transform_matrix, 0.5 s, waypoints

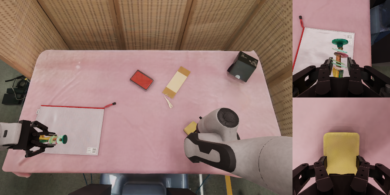R 375 -285 30, 0 0 -100, -68 73 0, 55. L 294 365 168, 5 -47 -88, -99 -11 0, 31. Camera 237 -19 870, 35 0 -94, 4 -100 2
right matrix: -0.733 -0.680 0.001 0.375 -0.680 0.733 0.003 -0.285 -0.003 0.002 -1.000 0.030; gripper: 0.055
left matrix: 0.100 -0.994 0.050 0.294 -0.878 -0.112 -0.465 0.365 0.468 0.003 -0.884 0.168; gripper: 0.031

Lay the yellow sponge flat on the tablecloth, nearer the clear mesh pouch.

right matrix: -0.732 -0.682 -0.005 0.372 -0.682 0.732 0.002 -0.285 0.002 0.005 -1.000 0.029; gripper: 0.046
left matrix: 0.094 -0.994 0.055 0.294 -0.876 -0.109 -0.469 0.365 0.472 -0.004 -0.881 0.168; gripper: 0.032
